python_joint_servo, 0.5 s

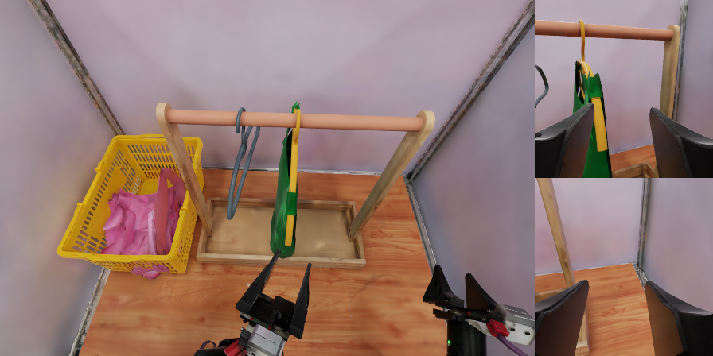R joints -27 23 41 -6 -13 2, 225 -374 381, 95 -22 20, -23 -97 0, 55. L joints -79 84 59 78 -42 42, 207 -38 467, 75 -32 58, -38 -92 -1, 56. Camera 50 -1 949, 58 2 -82, 4 -100 0
right.servo_j([-0.464, 0.394, 0.724, -0.111, -0.233, 0.043])
right.gripper.move(0.055)
left.servo_j([-1.371, 1.474, 1.027, 1.355, -0.727, 0.726])
left.gripper.move(0.056)

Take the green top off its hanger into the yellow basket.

right.gripper.move(0.056)
left.servo_j([-1.270, 1.639, 1.343, 1.170, -0.990, 0.782])
